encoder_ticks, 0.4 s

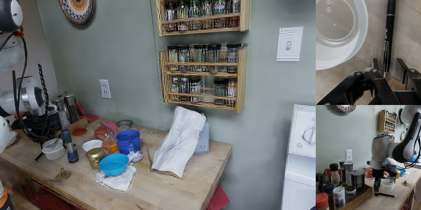R joints 27 23 18 -132 -18 154 28, 357 379 16, 0 0 -100, -51 86 0, 32. Camera -84 -610 516, 77 54 -34, 54 -84 -9
2352,2308,2255,541,1843,3799,2367,32

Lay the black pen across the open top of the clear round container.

2351,2304,2255,536,1844,3801,2367,29
